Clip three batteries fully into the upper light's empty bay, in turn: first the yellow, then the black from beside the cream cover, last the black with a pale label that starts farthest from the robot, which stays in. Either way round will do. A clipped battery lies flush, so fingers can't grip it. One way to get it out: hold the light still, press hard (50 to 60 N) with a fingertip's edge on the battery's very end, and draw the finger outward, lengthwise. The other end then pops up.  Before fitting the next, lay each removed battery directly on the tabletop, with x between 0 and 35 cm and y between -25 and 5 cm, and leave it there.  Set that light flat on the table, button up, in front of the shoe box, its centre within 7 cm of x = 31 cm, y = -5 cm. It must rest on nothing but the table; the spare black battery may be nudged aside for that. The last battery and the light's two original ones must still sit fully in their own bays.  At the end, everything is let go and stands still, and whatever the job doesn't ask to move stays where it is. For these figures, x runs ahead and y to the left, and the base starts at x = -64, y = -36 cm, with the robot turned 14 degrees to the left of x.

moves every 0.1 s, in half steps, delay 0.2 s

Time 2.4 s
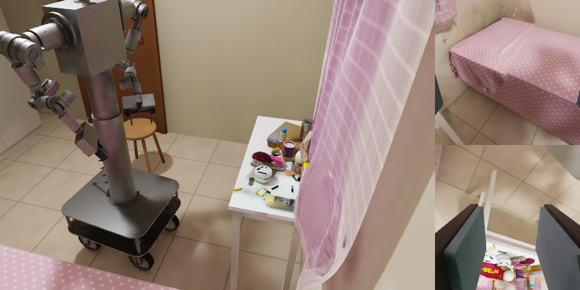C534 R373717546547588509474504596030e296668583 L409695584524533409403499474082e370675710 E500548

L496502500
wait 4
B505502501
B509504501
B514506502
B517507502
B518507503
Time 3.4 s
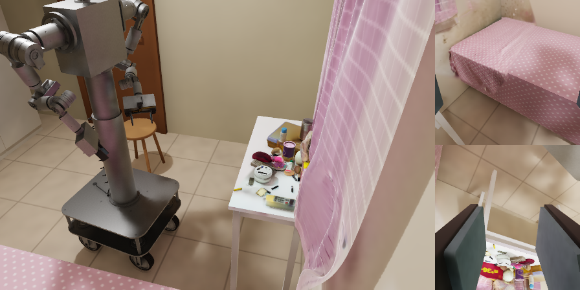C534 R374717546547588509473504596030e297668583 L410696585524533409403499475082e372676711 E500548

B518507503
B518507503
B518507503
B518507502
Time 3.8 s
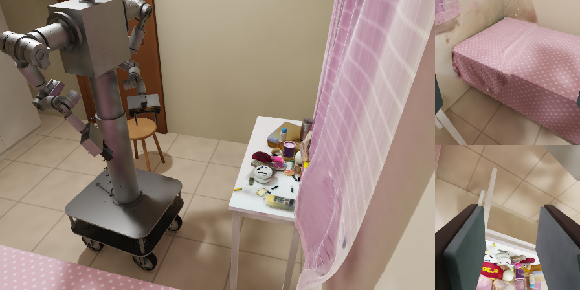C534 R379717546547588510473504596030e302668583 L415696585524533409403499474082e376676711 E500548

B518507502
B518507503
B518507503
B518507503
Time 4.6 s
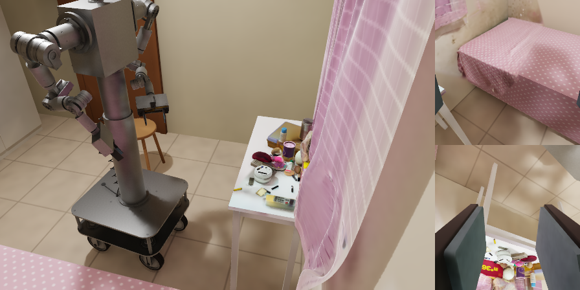C534 R391717546547588510472504596030e313668582 L426696585525533409404499473082e385676711 E500548

B518507503
B518507503
B517507503
B517507503
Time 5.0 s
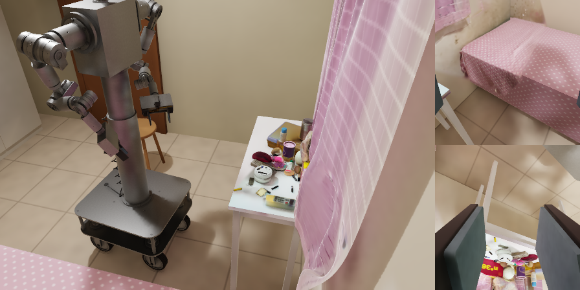C534 R396717546547588510471504596030e318668582 L431696586526533409404499473082e390676711 E500548

B517507503
B518507503
B518508503
B518508503
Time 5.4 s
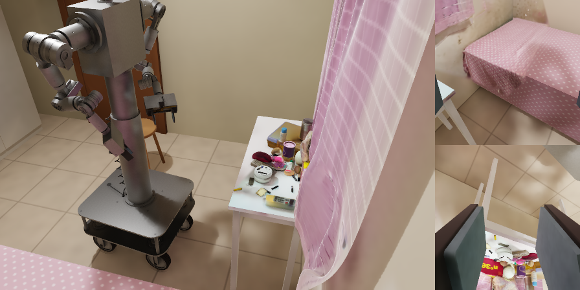C534 R401717546547588511471504596030e323668581 L437696586526533409404499472082e395676711 E500548

B518508502
B518507503
B518507503
B518507503
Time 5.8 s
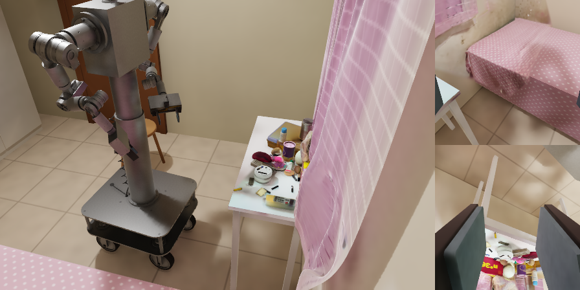C534 R407717547546588511470504595030e329668581 L442696587527533410404499472082e399676711 E500548

B518507503
B518507503
B518507502
B518507503
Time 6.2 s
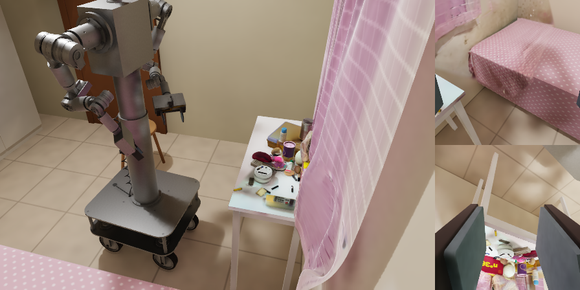C534 R413717547546588511470504595030e334668581 L447696587527533410404499471082e404676711 E500548

B518507503
B518507503
B518507503
B518507503
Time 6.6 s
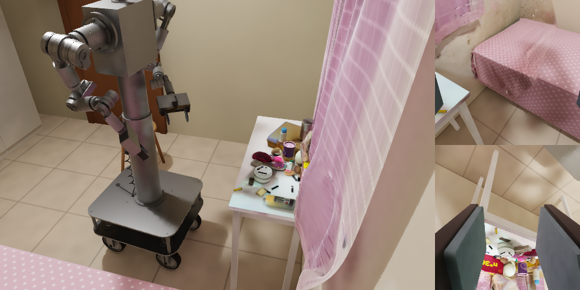C534 R418717547546588511469504595030e340668581 L453696587528533410404499470082e409676712 E500548

B518507503
B518507503
B518507502
B518507502
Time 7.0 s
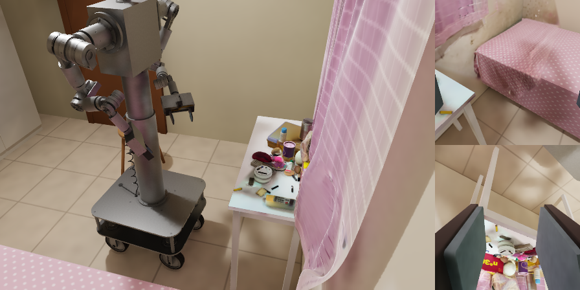C534 R424717547546588512469504595030e345668581 L458696588528533410405499470082e413676712 E500548

B518507502
B518507503
B518507503
B518507503
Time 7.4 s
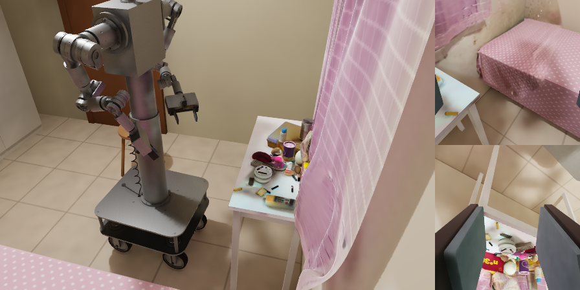C534 R429717547546588512468504595030e350668580 L463696588528533410405499469082e418676712 E500548

B518507503
B518507503
B518507503
B518507503
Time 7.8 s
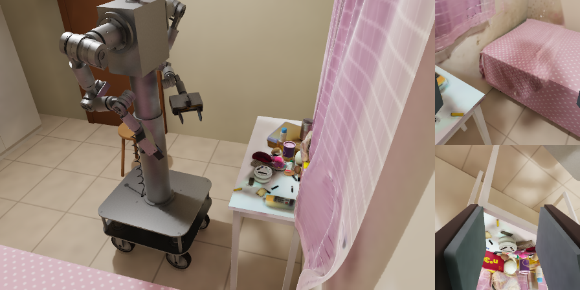C534 R435717548546588512468504595030e356668580 L469696589529533410405499469082e423676712 E500548

B518507503
B518507503
B518507503
B518507502
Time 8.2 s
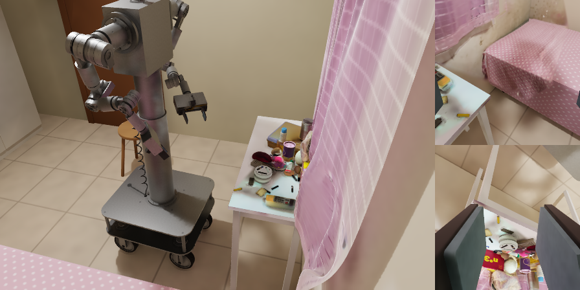C534 R441717548546588512467504594030e361668580 L474696589530533410405499468082e427676712 E500548

B518507502
B518507503
B518507503
B518507503
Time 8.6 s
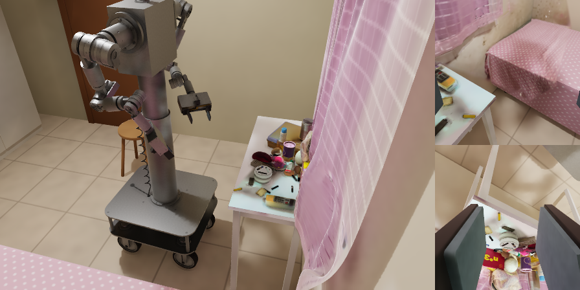C534 R446717548546588513467504594030e367668580 L479696590530533411405499468082e432676713 E500548

B517507503
B517507503
B517507503
B518507503
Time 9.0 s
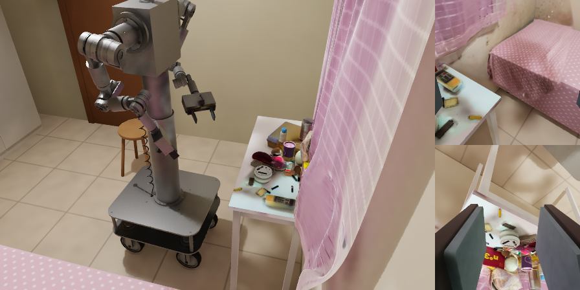C534 R452717549546588513466504594030e372668580 L485696590530533411405499467082e436676713 E500548

B518507503
B518507503
B518507502
B518507503
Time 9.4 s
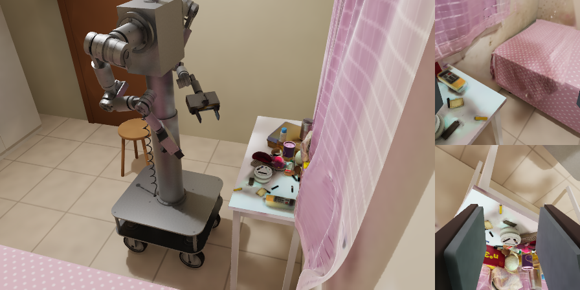C534 R457717549546588513465504594030e377668580 L490696591531533411406499467082e441676713 E500548

B518507503
B518507503
B518507503
B518507503
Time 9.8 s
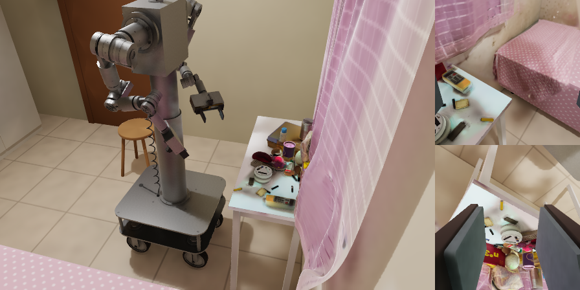C534 R463717550546588513465504594030e383668580 L495696592531533411406499466082e446676714 E500548

B518507503
B518507502
B518507502
B518507503
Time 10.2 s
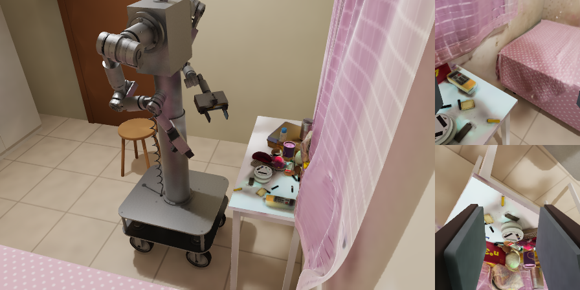C534 R468717550546588514464504593030e388668580 L501696592532533411406499466082e450676714 E500548

B518507503
B518507503
B518507503
B518507503
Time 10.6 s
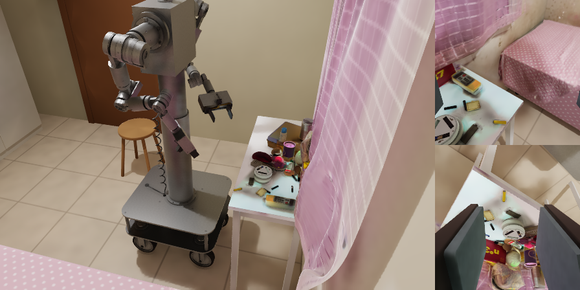C534 R474717551546588514464504593030e393668580 L506696593532533412406499465082e455676715 E500548

B518507503
B518507503
B518507503
B518507502
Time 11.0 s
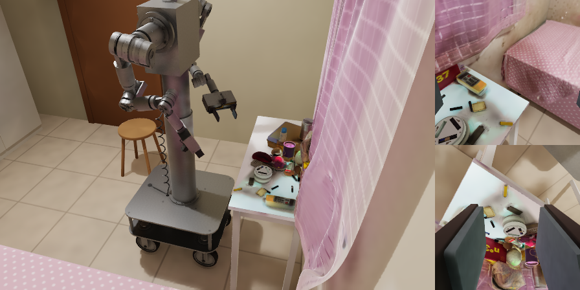C534 R479717552546588514463504593030e399668580 L511696594533533412406499465082e460676715 E500548

B518507503
B518507503
B518507503
B518507503
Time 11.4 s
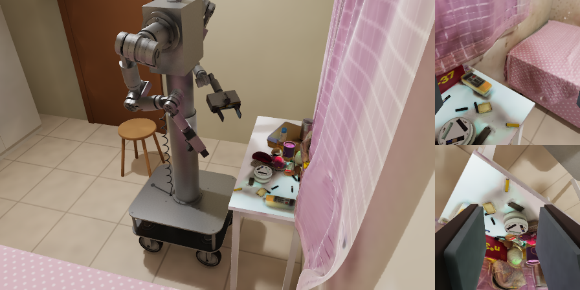C534 R485717552545588514463504593030e404668581 L516696595533533412407499464082e464676716 E500548

B518507503
B518507502
B518507502
B518507503
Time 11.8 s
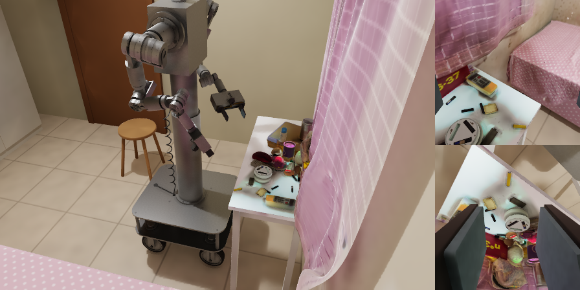C534 R490717553545588515462504593030e409668581 L522696595534533412407499464082e469676716 E500548

B518507503
B518507503
B518507503
B518507503
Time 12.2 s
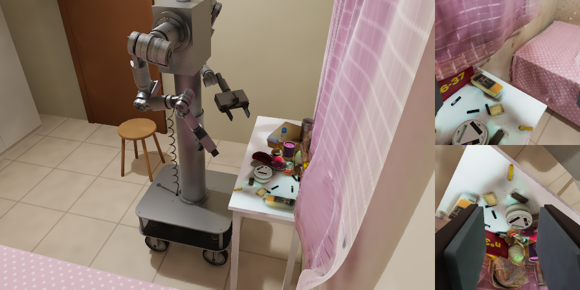C534 R496717553545588515462504592030e415668581 L527696596534533412407499463082e473676717 E500548

B518507503
B518507503
B518507503
B518507503
